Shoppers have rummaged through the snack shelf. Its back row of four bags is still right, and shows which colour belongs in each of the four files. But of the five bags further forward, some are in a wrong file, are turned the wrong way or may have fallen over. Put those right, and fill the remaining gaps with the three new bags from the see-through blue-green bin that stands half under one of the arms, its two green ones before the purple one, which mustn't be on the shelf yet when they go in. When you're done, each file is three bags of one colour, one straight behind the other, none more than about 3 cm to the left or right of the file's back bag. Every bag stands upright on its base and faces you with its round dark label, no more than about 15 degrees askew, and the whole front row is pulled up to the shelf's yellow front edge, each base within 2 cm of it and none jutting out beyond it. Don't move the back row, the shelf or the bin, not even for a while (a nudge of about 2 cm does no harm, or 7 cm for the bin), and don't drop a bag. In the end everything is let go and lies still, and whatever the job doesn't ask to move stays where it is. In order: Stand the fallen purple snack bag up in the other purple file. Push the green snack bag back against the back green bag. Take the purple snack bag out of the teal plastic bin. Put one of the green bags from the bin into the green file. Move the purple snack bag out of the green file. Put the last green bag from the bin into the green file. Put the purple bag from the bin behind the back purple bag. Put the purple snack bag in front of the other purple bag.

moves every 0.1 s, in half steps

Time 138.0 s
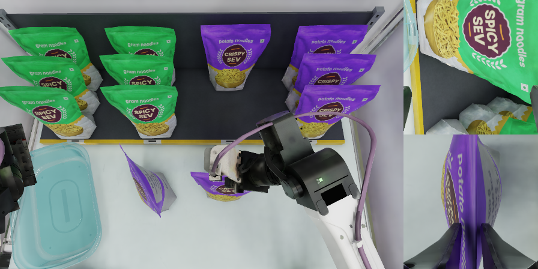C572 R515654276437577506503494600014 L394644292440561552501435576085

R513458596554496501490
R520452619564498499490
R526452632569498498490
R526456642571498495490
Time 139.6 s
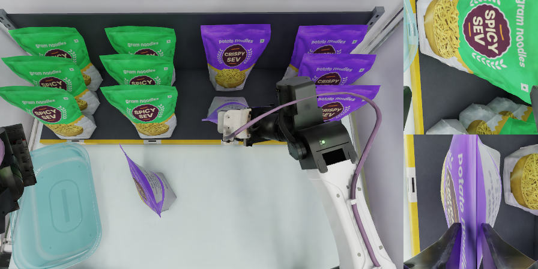C572 R522655311436568537501453588014 L394644292440560552501435576085

R507504539516500496490
R509504537516500496490
R508504535514500497490
R507504527512500497490
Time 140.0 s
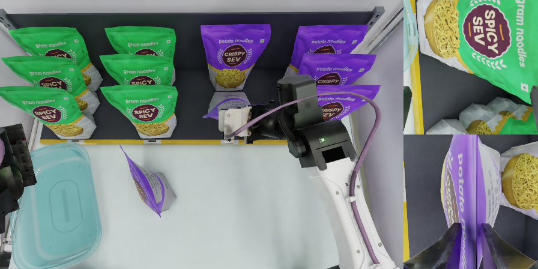C572 R522655314436566539500449586014 L394644292440560552501435576085

R504500517507500496490
R502498510
R501496504
R500494500
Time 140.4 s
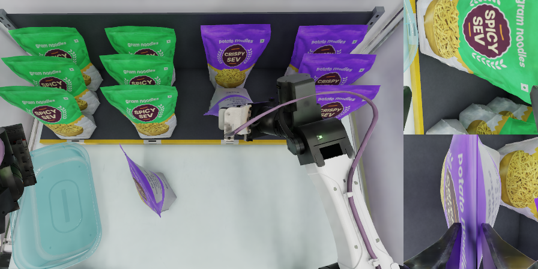C572 R523656316437566541499447585014 L394644292440560552501435576085

R500492498
R500490498
R497490497
R497490497
R500490498
R500490498
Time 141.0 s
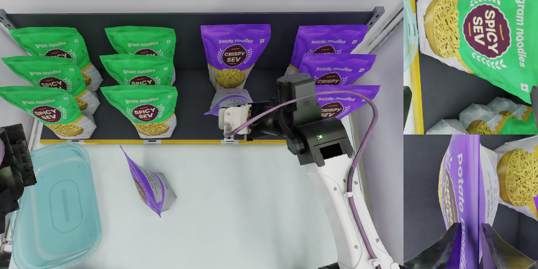C572 R523656317438566541499447585014 L394644292440560552501435576085

R500492498
R499498496
R501502496
R501502496
R501502496
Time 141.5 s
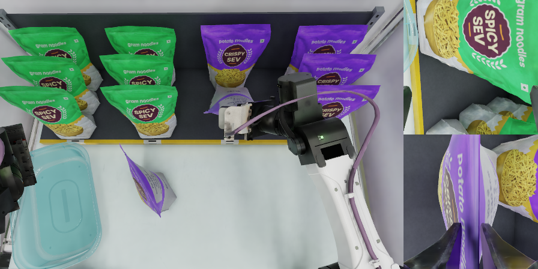C572 R523655317437566542500446584014 L394644292440560552501435576085

R501502496
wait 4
R500510508
R498520517496502501490
R497528523
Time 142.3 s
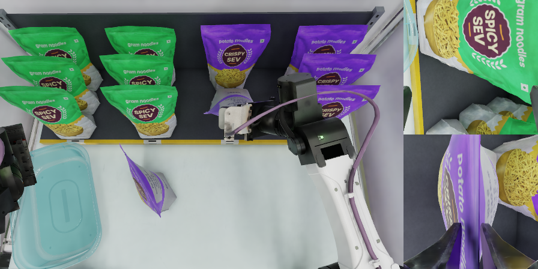C572 R523656317438567541500447585014 L394644292440560552501435576085

R496534528494500501490
R496532526
R497524523498500500490
R498508517
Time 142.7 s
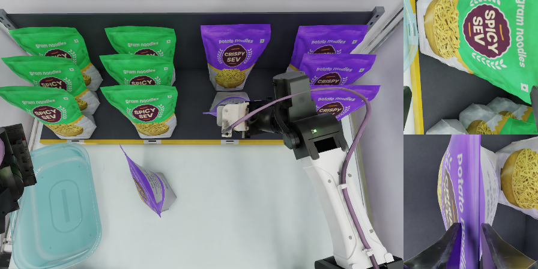C572 R522660318438568539499450587014 L394644292440560552501435576085

R500508516
R499508515
R499508515
R499508513
R499508513
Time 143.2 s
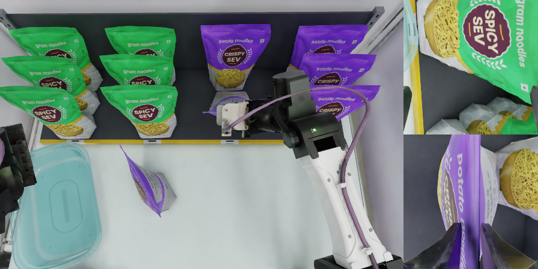C572 R522660319438568539499450586014 L394644292440560552501435576085

R501508512
R500508510
R501508506
R500506500
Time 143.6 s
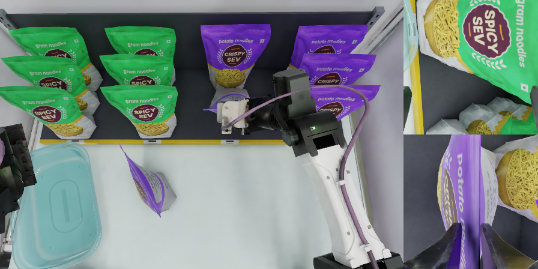C572 R522660321438567540500449586014 L394644292440560552501435576085

R500506498
R499506496
R499506496
R499506496
R499506496
R499506496
R499506496
R499506496
R499506496
R500506498498498500540
R500504500498498500540
R499504513502500500540
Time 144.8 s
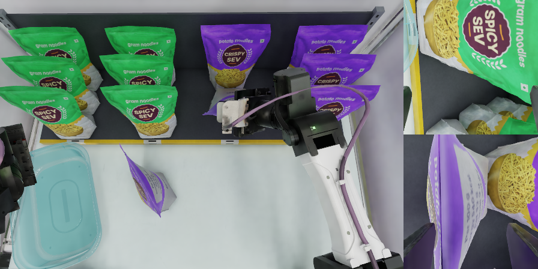C572 R522659322436565541499446584052 L394644292440560552501435576085

R503508522502502500535
R505506546510502498531
R507506564514504499520
R511504578520504497500
